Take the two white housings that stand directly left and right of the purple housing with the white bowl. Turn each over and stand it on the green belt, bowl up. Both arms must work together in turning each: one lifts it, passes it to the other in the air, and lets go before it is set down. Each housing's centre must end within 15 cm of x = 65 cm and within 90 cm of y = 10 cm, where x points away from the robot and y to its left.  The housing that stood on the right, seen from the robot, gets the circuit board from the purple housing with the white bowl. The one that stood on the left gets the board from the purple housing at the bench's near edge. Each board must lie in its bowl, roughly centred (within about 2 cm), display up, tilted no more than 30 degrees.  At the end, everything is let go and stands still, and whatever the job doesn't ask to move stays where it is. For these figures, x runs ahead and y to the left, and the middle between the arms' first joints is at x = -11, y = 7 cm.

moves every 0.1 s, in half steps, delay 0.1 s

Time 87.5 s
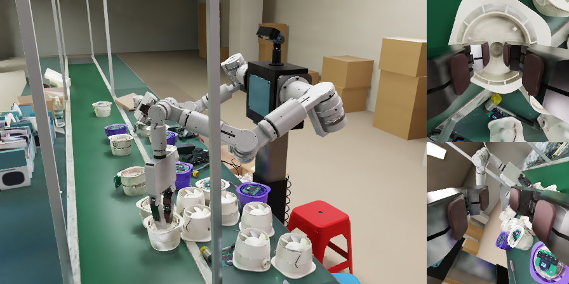C520 R430635712534500406452586482045e471648798 L458704576501600499542500591044e534617570

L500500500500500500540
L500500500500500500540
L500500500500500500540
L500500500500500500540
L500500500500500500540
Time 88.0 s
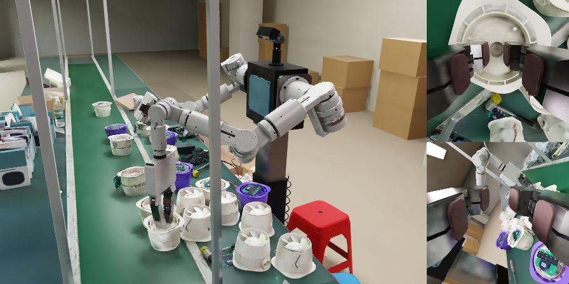C520 R430635712535500406452586482048e471648798 L458704576501600499542500591044e534617570

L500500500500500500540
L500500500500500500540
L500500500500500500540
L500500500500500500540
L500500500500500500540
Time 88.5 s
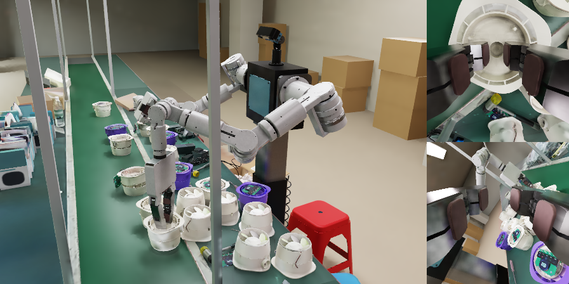C520 R430635712534500406452586482049e471648798 L458704576501600499542500591044e534617570

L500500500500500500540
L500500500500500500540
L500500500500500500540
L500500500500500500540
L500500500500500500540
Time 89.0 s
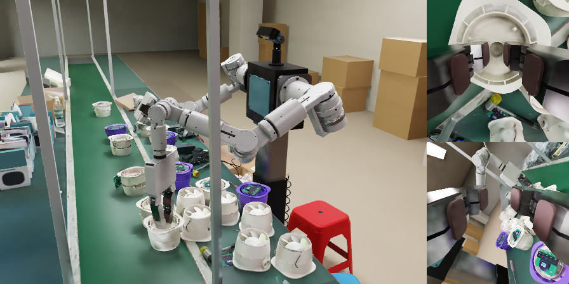C520 R430635712534500406452586482047e471648798 L458704576501600499542500591044e534617570

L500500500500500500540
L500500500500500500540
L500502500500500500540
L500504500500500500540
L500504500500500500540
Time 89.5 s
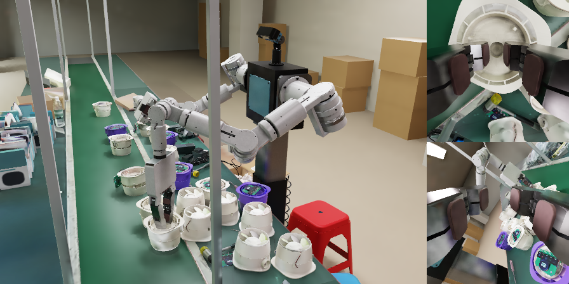C520 R430635712534500406452586482046e471648798 L458704576501600499542500591044e534618570

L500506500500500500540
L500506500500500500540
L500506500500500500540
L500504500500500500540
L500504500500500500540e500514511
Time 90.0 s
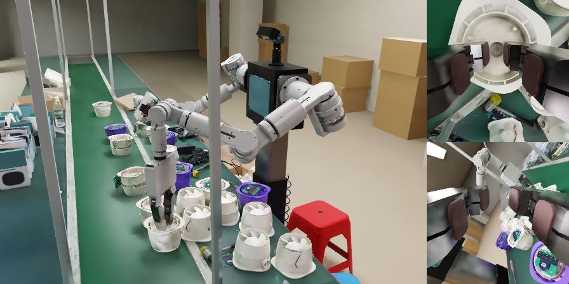C520 R430635712534500406452586482045e471648798 L459705576502600499541500591044e534618570

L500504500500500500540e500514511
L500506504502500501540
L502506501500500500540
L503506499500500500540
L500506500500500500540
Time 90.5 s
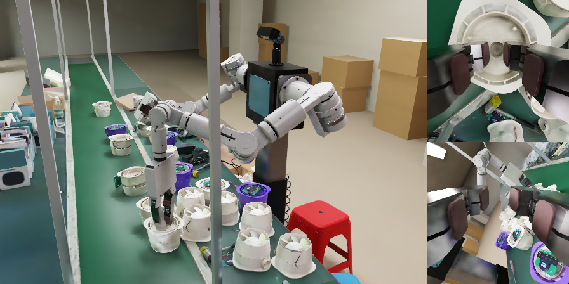C520 R430635712534500406452586482047e471648798 L458706576501600499542500591044e534620571

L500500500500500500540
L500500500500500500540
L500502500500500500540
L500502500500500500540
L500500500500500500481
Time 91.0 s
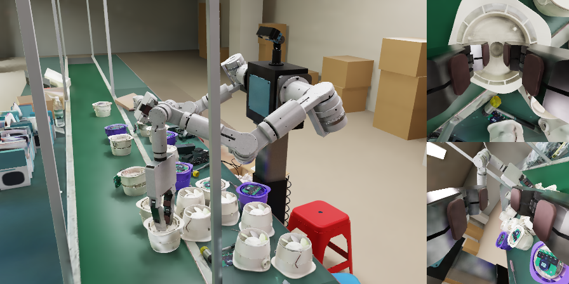C520 R430635712534500406452586482048e471648798 L458706576501600499542500591044e534621571

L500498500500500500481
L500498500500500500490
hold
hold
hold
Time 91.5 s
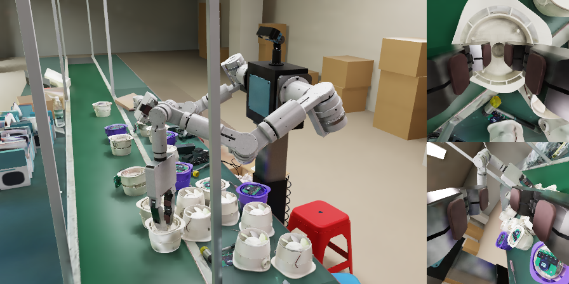C520 R430635712534500406452586482044e471648798 L458706576501600499542500591035e534621571

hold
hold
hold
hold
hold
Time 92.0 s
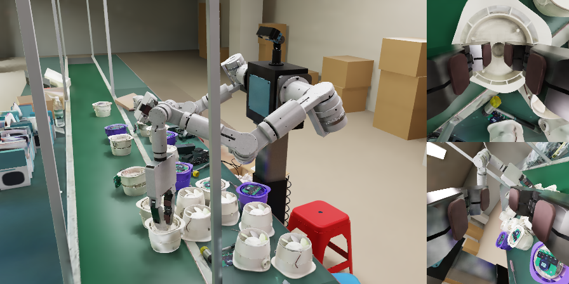C520 R430635712534500406452586482045e471648798 L458706576501600499542500591035e534621571

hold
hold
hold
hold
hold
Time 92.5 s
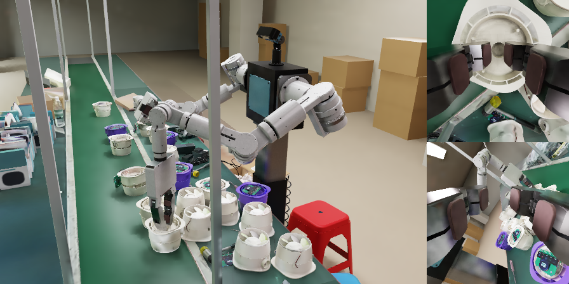C520 R430635712534500406452586482049e471648798 L458706576501600499542500591035e534621571

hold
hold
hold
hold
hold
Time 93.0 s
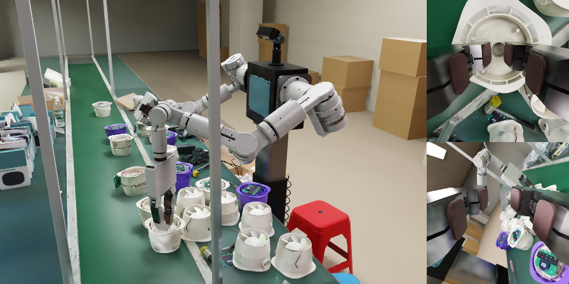C520 R430635712534500406452586482048e471648798 L458706576501600499542500591035e534621571

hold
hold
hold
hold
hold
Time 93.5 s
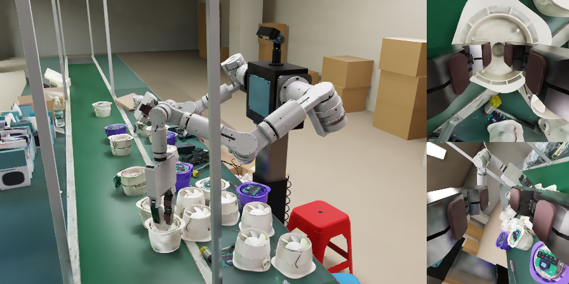C520 R430635712534500406452586482045e471648798 L458706576501600499542500591035e534621571

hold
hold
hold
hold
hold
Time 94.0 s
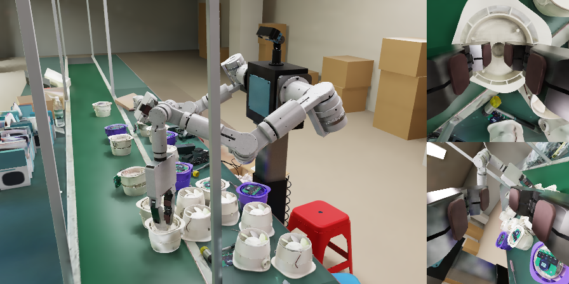C520 R430635712534500406452586482045e471648798 L458706576501600499542500591036e534621571

hold
hold
hold
hold
hold
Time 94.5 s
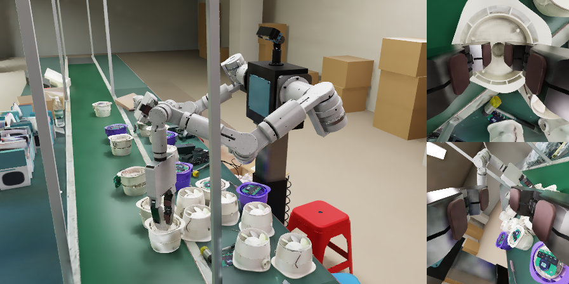C520 R430635712534500406452586482047e471648798 L458706576501600499542500591036e534621571

hold
hold
hold
hold
hold
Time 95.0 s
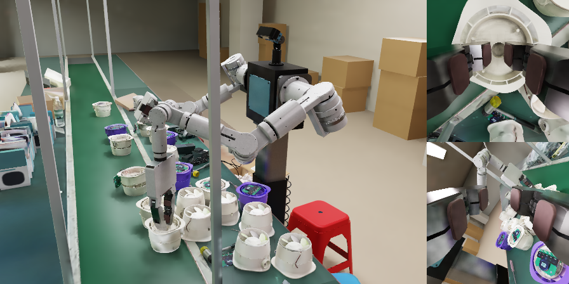C520 R430635712534500406452586482048e471648798 L458706576501600499542500591036e534621571

hold
hold
hold
hold
hold
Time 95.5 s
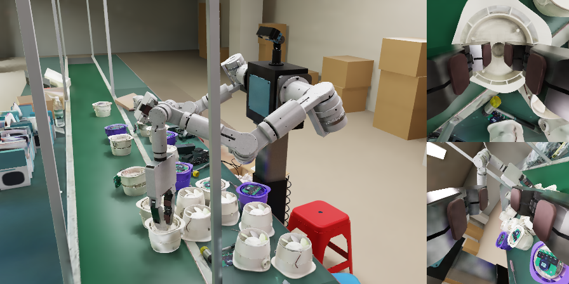C520 R430635712534500406452586482047e471648798 L458706576501600499542500591036e534621571

hold
hold
hold
hold
hold
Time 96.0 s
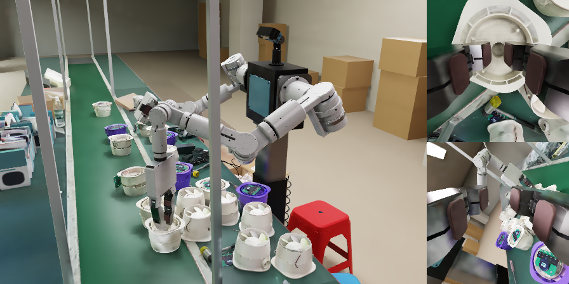C520 R430635712534500406452586482046e471648798 L458706576501600499542500591036e534621571

hold
hold
hold
hold
hold
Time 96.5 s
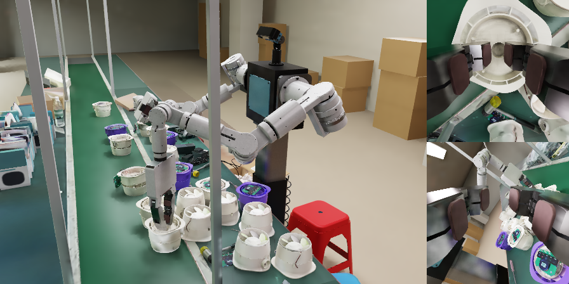C520 R430635712534500406452586482046e471648798 L458706576501600499542500591036e534621571

hold
hold
hold
hold
L500490500
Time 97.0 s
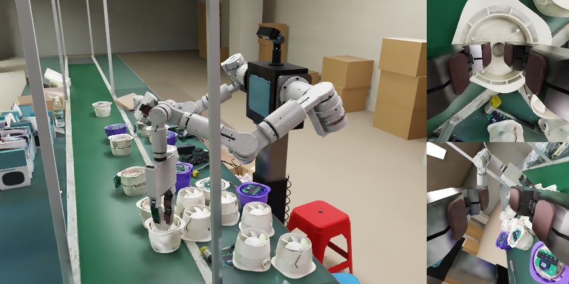C520 R430635712534500406452586482047e471648798 L458706576501600499542500591036e535620571

L502476501
L509458505506506502500
L517442511509512503500
L535432521519522505500
L550424533528530506500
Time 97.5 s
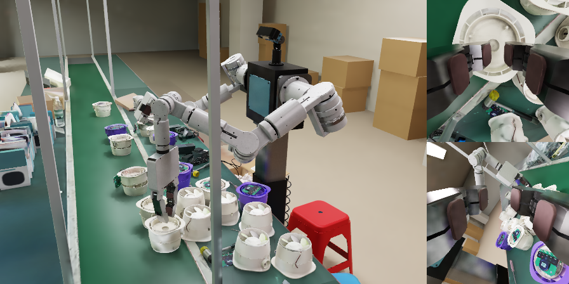C520 R430635712534500406452586482048e471648798 L463694581500600508551493586036e537620567

L560434539531534507514
L566446548534538511514e533530468
L572460559535540509519e531540479
L571466569535540509514
L569474572535538509519
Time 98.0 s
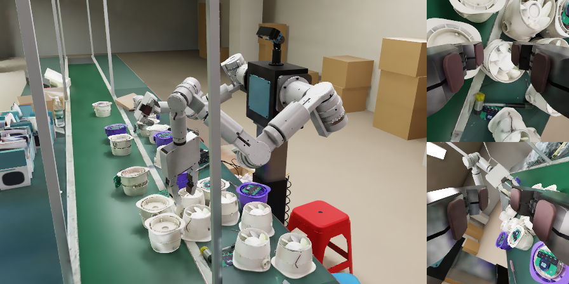C520 R430635712534500406452586482044e471648798 L480680596501592540579475556065e544626559

L568478574535538509514
L567484578533540508505
L568486581535540509500
L568488583536538507500
L569490583536540507500
